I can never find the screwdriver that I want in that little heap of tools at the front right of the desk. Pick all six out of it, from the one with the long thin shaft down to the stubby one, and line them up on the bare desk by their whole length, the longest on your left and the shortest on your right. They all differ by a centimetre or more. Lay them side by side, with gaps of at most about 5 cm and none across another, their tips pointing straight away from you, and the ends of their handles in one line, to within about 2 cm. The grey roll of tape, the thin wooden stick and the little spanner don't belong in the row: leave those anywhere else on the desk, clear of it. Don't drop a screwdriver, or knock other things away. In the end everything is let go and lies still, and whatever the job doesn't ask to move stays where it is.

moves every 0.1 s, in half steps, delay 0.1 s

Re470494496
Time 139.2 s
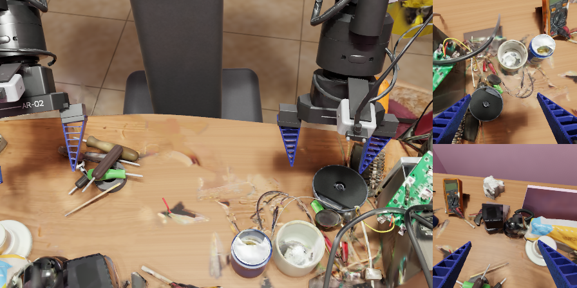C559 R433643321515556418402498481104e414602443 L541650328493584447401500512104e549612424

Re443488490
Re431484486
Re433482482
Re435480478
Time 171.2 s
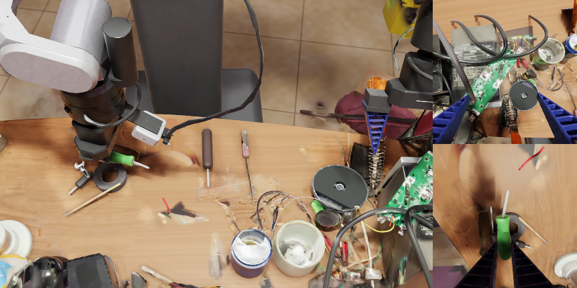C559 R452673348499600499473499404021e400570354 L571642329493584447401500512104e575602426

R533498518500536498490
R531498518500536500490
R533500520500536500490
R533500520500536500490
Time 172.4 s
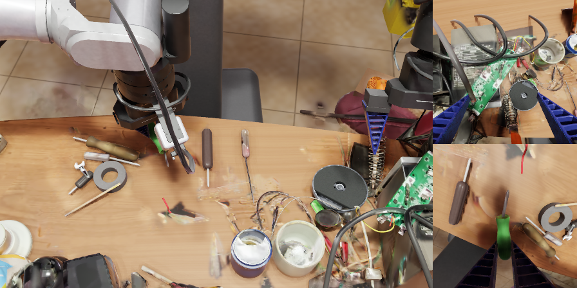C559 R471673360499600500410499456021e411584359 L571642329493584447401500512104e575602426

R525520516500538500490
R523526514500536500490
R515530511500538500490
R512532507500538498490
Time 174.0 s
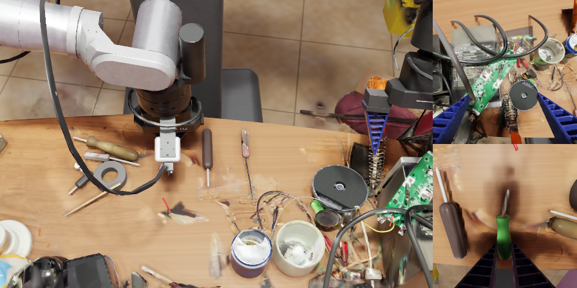C559 R477687363499600500400499495021e416594366 L571642329493584447401500512104e575602426

R500502500500500500510
R500500500500500500508
hold
hold
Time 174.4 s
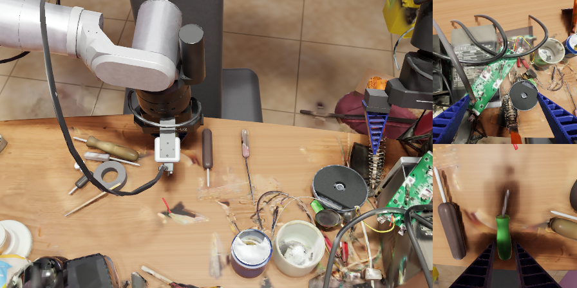C559 R477687363499600500400499495031e416594366 L571642329493584447401500512104e575602426

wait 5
R500482500
R500462500
R496448498500510500500
R490446497500520500500
R478456499500528500491
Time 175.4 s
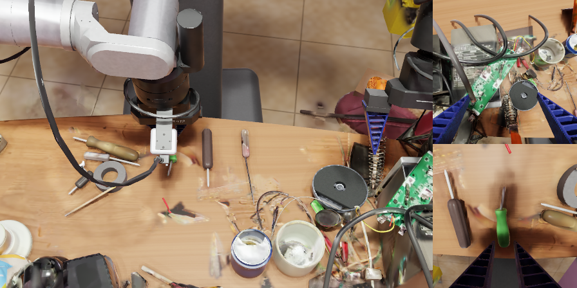C559 R476680363499600500400499500031e414593366 L571642329493584447401500512104e575602426

R468468500500534498491
R458482503500536498494
R456492501500536500500
R454498501502536500500
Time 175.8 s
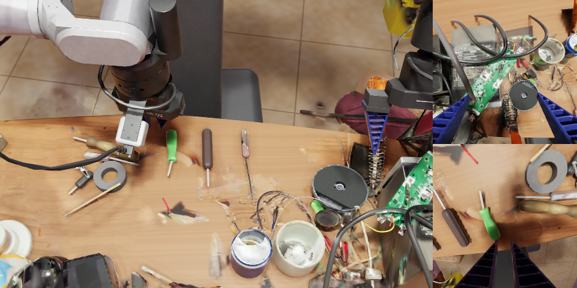C559 R467674364499600500404499528022e404591369 L571642329493584447401500512104e575602426

R452500501500538500500
R452500501500538500500
R454500501500536500500
R454500499500536500500
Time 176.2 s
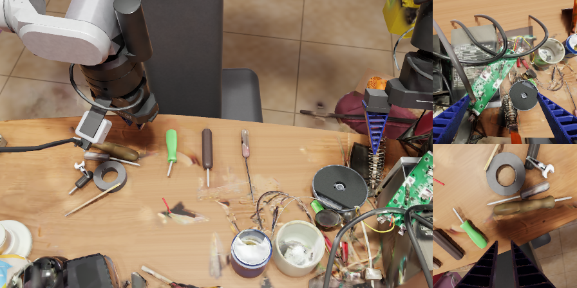C559 R459674364499600501413499550022e395590374 L571642329493584447401500512103e575602426

R454500501500538500500e457496543
R452502501500538500500e459494543
R452502503500538500500
R452500499500536500500
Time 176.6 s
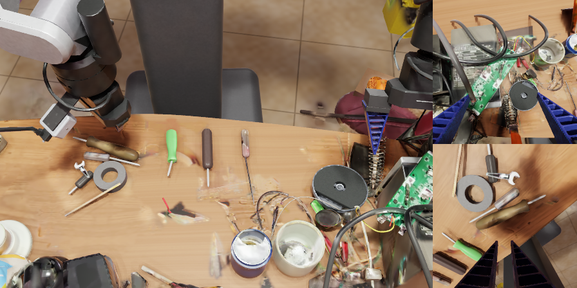C559 R449674364499600501430499571022e387589381 L571642329493584447401500512103e575602426

R452500499500536500500
R472500500500522500500
R476500502500518498500
R474500500500524498500
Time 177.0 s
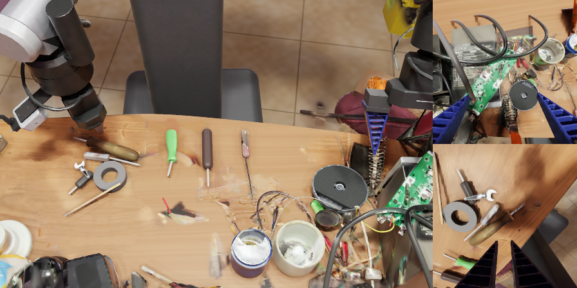C559 R441675364500600501446499584022e381586387 L571642329493584447401500512103e575602426

R468500502500524502500
R486500501500512500500
R486500499500510500500
R484500499500512500500
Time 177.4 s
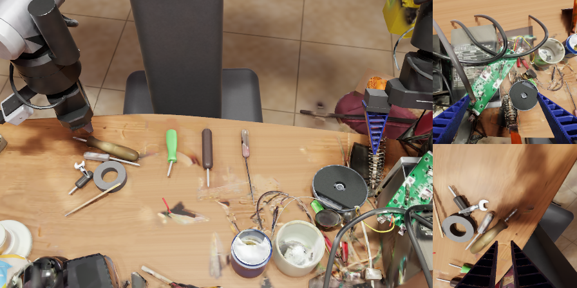C559 R437675364500600501458499591022e378584391 L571642329493584447401500512103e575602426

R482500501500512500500
R488500501500510500500
R488500501500510500500
R488500499500510500500
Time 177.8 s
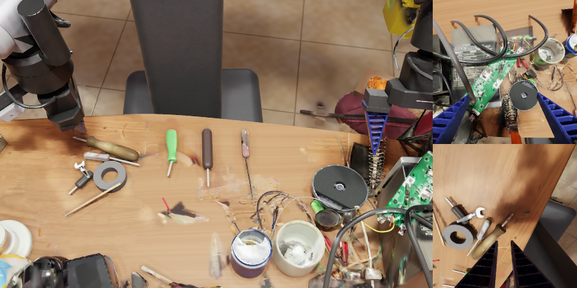C559 R434675364500600501464499593022e376583392 L571642329493584447401500512103e575602426

R486500499500510500500
R492500499500540500500
R496500500500570500500
R500500500500576498500
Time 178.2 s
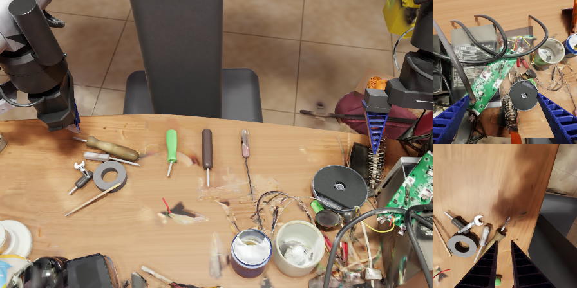C559 R432675364499600501486499599022e375583396 L571642329493584447401500512103e575602426

R500498500500576498500
R500498500500544500500e510520531
R502500500500510500500e507512514
hold
